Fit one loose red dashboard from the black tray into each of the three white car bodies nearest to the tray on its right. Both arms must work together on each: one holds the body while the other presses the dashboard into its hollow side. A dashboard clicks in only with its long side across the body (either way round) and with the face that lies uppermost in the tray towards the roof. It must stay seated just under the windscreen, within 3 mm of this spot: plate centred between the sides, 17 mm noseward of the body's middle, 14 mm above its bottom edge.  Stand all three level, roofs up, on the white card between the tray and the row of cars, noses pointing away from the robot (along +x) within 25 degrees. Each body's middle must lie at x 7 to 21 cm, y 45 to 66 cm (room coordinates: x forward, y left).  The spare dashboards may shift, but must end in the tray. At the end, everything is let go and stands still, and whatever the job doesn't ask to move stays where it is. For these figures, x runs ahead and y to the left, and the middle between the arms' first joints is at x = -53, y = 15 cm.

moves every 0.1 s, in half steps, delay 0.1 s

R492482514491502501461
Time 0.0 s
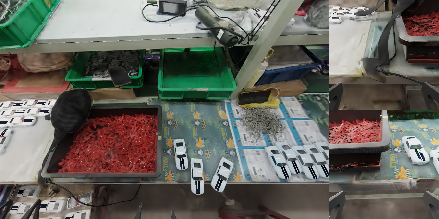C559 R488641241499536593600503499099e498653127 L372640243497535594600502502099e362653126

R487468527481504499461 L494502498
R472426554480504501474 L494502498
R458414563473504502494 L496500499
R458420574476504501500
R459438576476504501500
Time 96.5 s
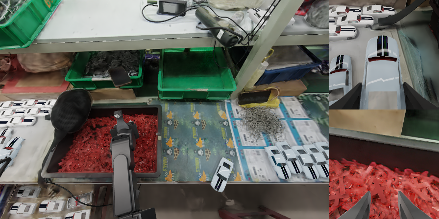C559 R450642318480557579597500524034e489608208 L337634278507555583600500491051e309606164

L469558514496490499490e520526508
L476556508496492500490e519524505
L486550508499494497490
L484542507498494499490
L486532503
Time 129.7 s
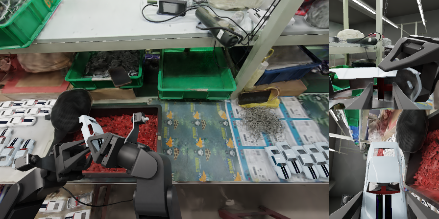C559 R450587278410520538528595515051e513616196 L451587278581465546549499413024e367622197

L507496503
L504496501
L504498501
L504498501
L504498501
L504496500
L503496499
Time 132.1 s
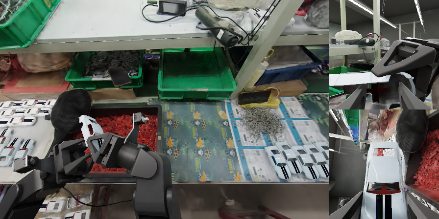C559 R450587278410521537528595515051e513616196 L452586276582465545548500412040e367622197

L487510501
L492504499
hold
hold
hold
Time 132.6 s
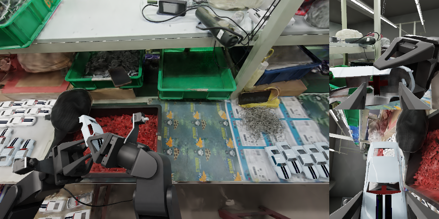C559 R450587278410521537528595515051e513616196 L451587276582465545548500412040e365623196

hold
L496502499
L493504497
L488506493
L485506490
L479504487
L475504486502500501500
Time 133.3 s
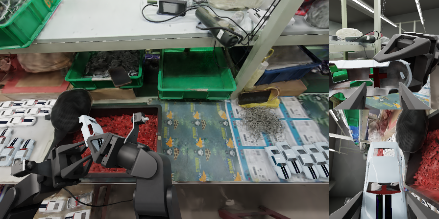C559 R450587278410520537528595515051e513616196 L448589274582466545548499412040e363624194

R499502497508496497490 L463504485502500505533
R497504497516492493490 L455506484501502509533
R494510498522488487490 L449504488501504513520
R498516499528486483490 L449500493500504517500
R506522502526486482490e528482500 L449496499500506522500
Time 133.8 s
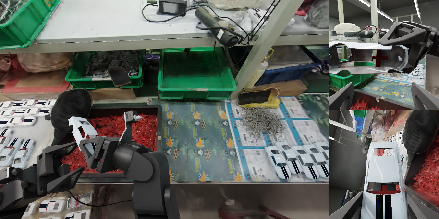C559 R447585276407518533529590533051e514616196 L439592271586473543545502411072e354624191

R507524503526488482490e530478501 L448492501503508525500
R505520504526486482490 L447486509503508525500
R503510503528486483490 L447488509503508525500
R502510505528486483490 L451504511500508528500
R505514504528486483490 L448504512498506527500
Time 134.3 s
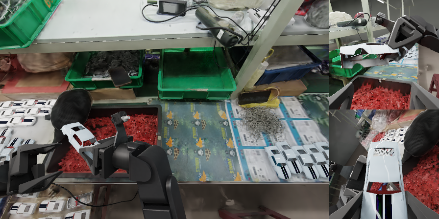C559 R446588274406523524533572561051e518612197 L426592269594492534535512407072e341614192

R506516507529488481490 L452498513500506528500
R504516506529488481490e519466512 L457496511500508528500
R504512506528488483490e519462512 L467494513498506527500
R509514506527488481490 L473494513499506525500
R506512507528488483490 L484492509501508526500
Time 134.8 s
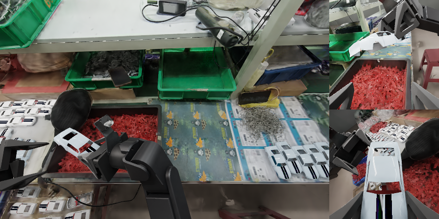C559 R445590273406530518530545584051e520606199 L417592269595515526524518404072e333602196

R502514505528486483490 L491490512498506527500
R502512505528486483490 L500486511501508526500
R500510506528486483490 L507484509501508526500
R498508506530486484490 L518484509499508525500
R498508506529486486490 L530482505500510528500
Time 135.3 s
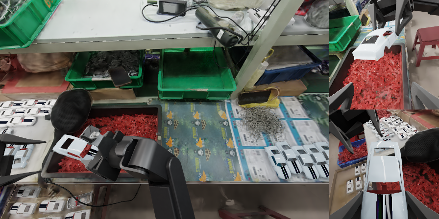C559 R445593272409538515521514597051e519601202 L416591269591538519511521403072e334588202

R493508502527486485490 L540478507499510525500
R488508502527486485490 L556476505501512526500
R487504499529484486490 L559476504501512526500
R489500500529484488490 L554476504501510526500
R492496503517490494490 L545496507500506515500
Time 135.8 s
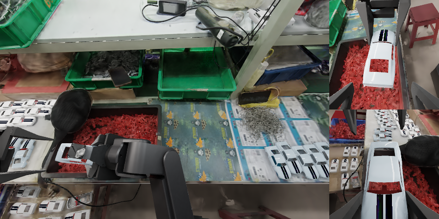C559 R444597271413548513506484599051e518597205 L424587270580559511498521402072e341575209

R497488507 L538516508
R500492506e507486503 L524530510
R498496506e510486502 L517522507
R502502505 L517516505
R510502506 L520512504
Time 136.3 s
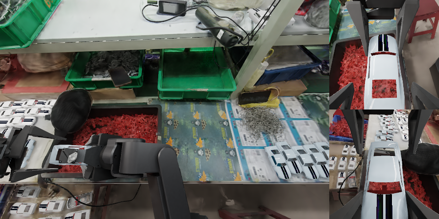C559 R441595271412547512502479598051e516596206 L429590271577563509495521402072e346572212

R509500506 L522514504
R505500504 L520516504
L517512505
L517512505
Re512488498 L518510503e517516505
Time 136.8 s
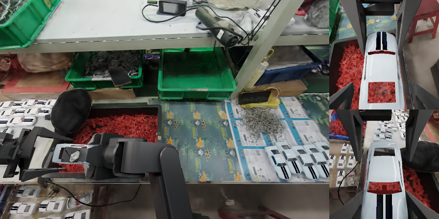C559 R443595271413547513503479598051e517595206 L432593271577563509495521402072e348574212

Re512490498 L514506501
R504502500 L513502501
R497498497 L509502504
R495498496 L509500504
R495500496 L507500503
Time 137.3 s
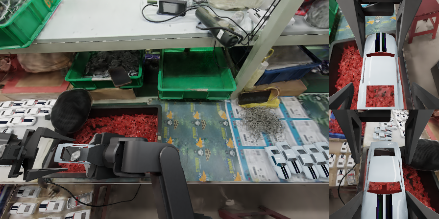C559 R443595272414549513503479598051e518594206 L433594271578562509495521402072e349576213

R498500499 L508498501
hold
hold
hold
hold
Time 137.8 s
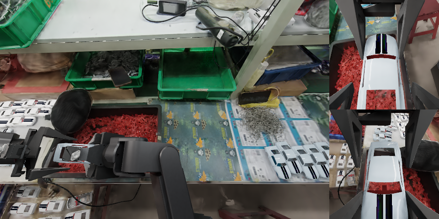C559 R443595272413548513504479598051e518594206 L434594272578563509495520402072e350576213

L500500500500500500465
L500500500500500500465
L500500500500500500479
L501500498500500500488
L501500498500500500488
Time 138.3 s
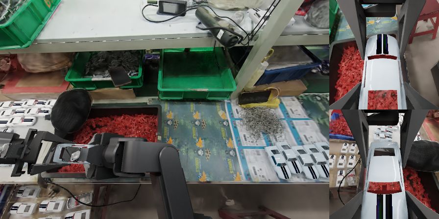C559 R443595271413548513503479598051e518594206 L434594272578562509495520402051e350576213

L501498498500500500488
R500500500500502500522
R500500500500502500522
R501498498500500500517
hold
hold
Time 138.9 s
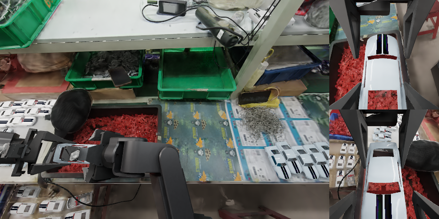C559 R443595272413548514504479598071e519594206 L434594272577563509495520402051e350576213

hold
hold
R512494498 L480500501
R524488494 L465498501
R542488491500508500500 L446498500499492497490
R550484487500512500500 L423500504501486498490
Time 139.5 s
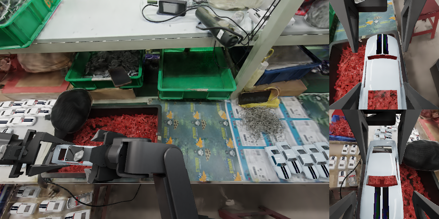C559 R446593271413547514506480598071e521594205 L432594271578562509495520402051e348576212

R550488477500514500500 L416504495501482498490
R548502476496520499500 L426506492499478497490
R545508468496524500500 L434506483500478496490
R544504464497530501500 L434506483500472494490
R546502460499532502500 L431510479500468494490
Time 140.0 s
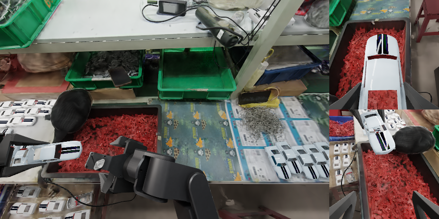C559 R459593268418548530526485596071e534597195 L413595272575561524516518403051e333581203

R545504457499532502500 L430512477500468494490
R544506459500532500500 L434510476500468494490
R544508459500532500500 L433510478501468496490
R546506460498534499500 L434510476501468498490
R546506460498534499500 L432510477501466496490e458532436
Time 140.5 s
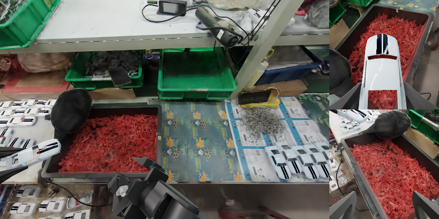C559 R472596260430549552556491583071e545606178 L395599270567558546548514413051e318589188

R543504461497534501500 L433510478501466496490e462532438
R545504462497534501500 L435512479500466496490
R525500473501518498500 L433510480501466498490
R506494485 L430508481501464496490
R500494500 L434514483500466496490
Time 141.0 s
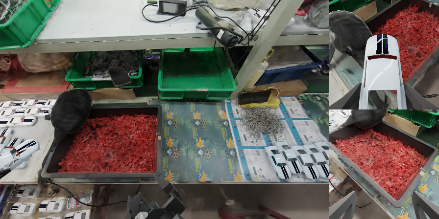C559 R481599253445552566574495567071e550611166 L377603267550556566575509434051e309595174

R501496503 L438518484500468496490
R503496503 L442530494501468498490
R503496503 L444540500501468498490
R501496503 L455552506497470497490
L461558512497472497490
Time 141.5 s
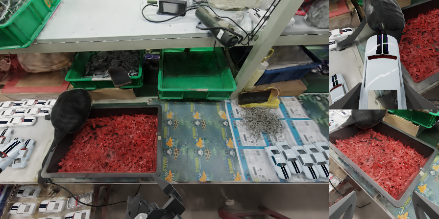C559 R482598253445551566575494566071e550611166 L362611266530555578592505461051e306600165

L476542512499482497490e515534495
L483550517499484497490e520538499
L482560525500480496490
L478570524495480496490
L480574522495482496490
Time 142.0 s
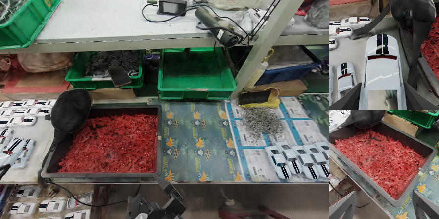C559 R482598253446551566575494566071e550611166 L355622271516554582598503478051e309607164

L482574525497482497490
L485578522497484497490
L486582518494486498490
L485584516494484500490
L489568513496488500490
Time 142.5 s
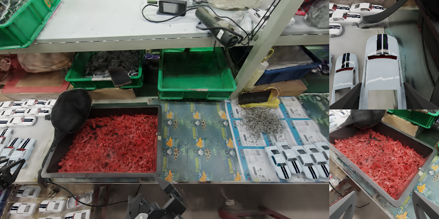C559 R482598253446551566575494566071e550611166 L350637277506554584600500493051e315614166

L497564507496494499490
L495556507498494499490e523528501
L494554504496494500490e523526501
L502544501496496499490
L495528502
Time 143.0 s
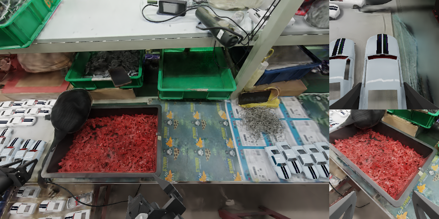C559 R482598253446551566575494566071e550611166 L349650279502556583600500498051e320619168

L495522502
L498526499
L501526498
L501524498
L501524498
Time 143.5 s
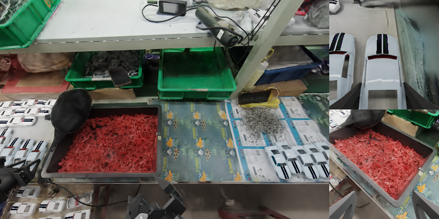C559 R482598253446551566575494566071e550611166 L348654279501556583600500499051e322620168

L503524499
L503520499
L503514497
L501512496
L501512496
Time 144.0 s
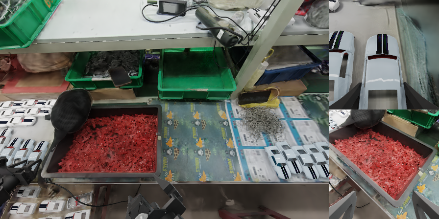C559 R482598253446551566575494566071e550611166 L348656280501555584600500500051e322621168

L501512496
L501512496
L501512496
L501512496
L500512496
L499508497
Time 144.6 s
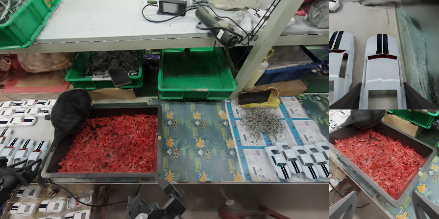C559 R482598253446551566575494566071e550611166 L348656280500554584600500500051e322621168

L497508497
L497508497
L499502497
L499498497
L499498497498498499514
L501498498498500499513
L502496501500500500510
L502486505
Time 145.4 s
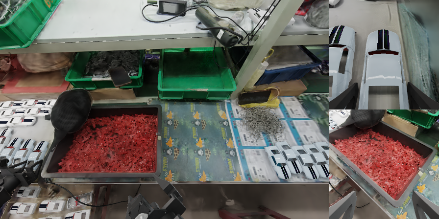C559 R482598253446551566575494566071e550611166 L348657279500556583600499501061e323621167

L502488505
L502486505
L503482503
L503478499
L503472497
L500470494
L504462491
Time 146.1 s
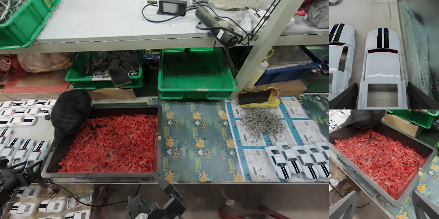C559 R482598253446551566575494566071e550611166 L348657278499558582600499501062e322621167

L502458490504502500500
L496452488506502500500
L494448487506502500500
L495440481506502500500
L496434477506502500500
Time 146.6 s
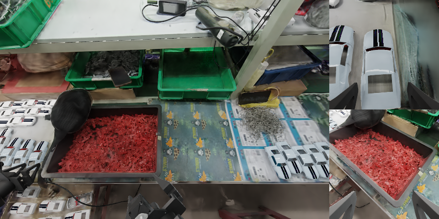C559 R482598253446551566575494566071e550611166 L350652274500558581600499500062e320621164

L497420464506502500500
L500410457506502500500
L503402454508504501500
L505400455509504499500
L505430472509504499500e482488480
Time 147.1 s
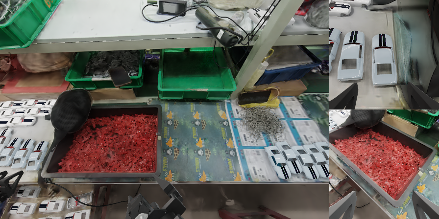C559 R482598253446551566575494566071e550611166 L348638264499559581600499501062e314617159

L506460491506504500500e495498491
L503482499
L499482502
L497482501
L497482501
